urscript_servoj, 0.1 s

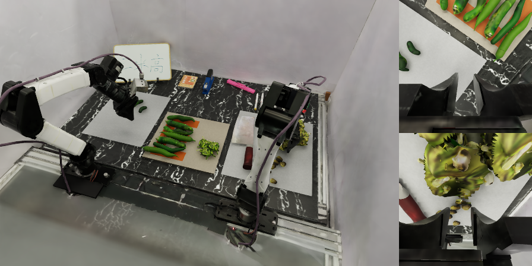R joints -14 104 72 -55 -1 -19, 298 -386 52, 8 0 -100, 8 -100 1, 41. L joints -11 65 52 -51 24 39, 228 209 130, 33 -47 -82, -82 -57 0, 27. Camera -427 -285 829, 66 21 -72, 30 -95 -1
servoj([-0.2421, 1.8073, 1.2647, -0.9585, -0.0237, -0.3257]) # right
rq_move(137) # right
servoj([-0.1960, 1.1388, 0.8997, -0.8896, 0.4129, 0.6782]) # left
rq_move(175) # left

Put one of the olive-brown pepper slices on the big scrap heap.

servoj([-0.2461, 1.8137, 1.2531, -0.9785, -0.0231, -0.3301]) # right
rq_move(139) # right
servoj([-0.1959, 1.1388, 0.8995, -0.8885, 0.4135, 0.6785]) # left
rq_move(174) # left
